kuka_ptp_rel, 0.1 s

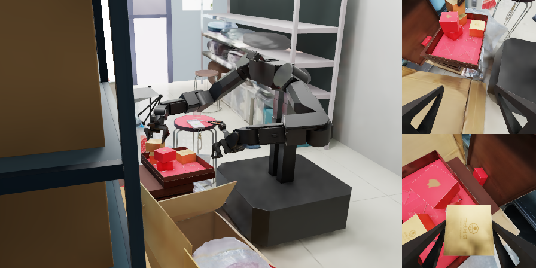R joints -47 26 40 -58 -45 42 48, 579 -150 107, 34 56 -75, 84 -54 -2, 80. L joints 30 -66 -45 101 58 -43 -35, 366 248 165, 24 -65 -72, -94 -33 -2, 99. Camera 989 1685 829, -32 -88 -34, -94 34 0

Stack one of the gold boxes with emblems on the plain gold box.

R: PTP_REL {A1 -0.01, A2 -0.20, A3 -0.10, A4 0.25, A5 0.05, A6 0.26, A7 0.03}
R: GRIP(77.2)
L: GRIP(99.7)
